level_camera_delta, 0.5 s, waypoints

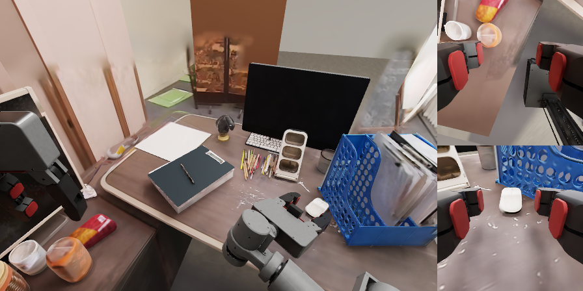R 340 669 487, 68 45 57, 64 0 -77, 106. L -436 464 330, -1 100 2, 100 1 -3, 106. Base. Camera 741, 0 60 80, 100 1 0

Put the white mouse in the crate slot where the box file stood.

R516516512501503497497 L500500500500500500500
